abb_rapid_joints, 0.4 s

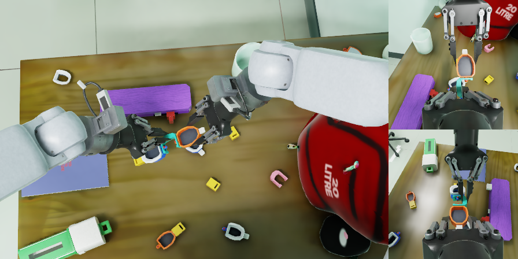R joints -118 -70 65 96 81 -2 -42, 425 21 152, -12 53 -84, 98 21 -1, 42. L joints -62 -41 122 -110 -78 5 21, 431 77 130, 14 -64 -76, -98 -22 0, 11. Camera 121 43 1229, 28 -2 -96, -9 -100 0
T_ROB_R: MoveAbsJ [-118.3,-70.1,64.7,96.4,80.8,-1.9,-42.2], vmax, fine, tool0;
T_ROB_R: g_MoveTo 41.8;
T_ROB_L: MoveAbsJ [-62.3,-41.5,121.9,-110.2,-77.5,5.2,21.4], vmax, fine, tool0;
T_ROB_L: g_MoveTo 10.8;

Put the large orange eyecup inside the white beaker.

T_ROB_R: MoveAbsJ [-114.9,-66.3,62.1,107.4,63.0,6.6,-24.2], vmax, fine, tool0;
T_ROB_R: g_MoveTo 0.0;
T_ROB_L: MoveAbsJ [-62.3,-41.5,121.9,-110.2,-77.6,5.2,21.3], vmax, fine, tool0;
T_ROB_L: g_MoveTo 0.0;
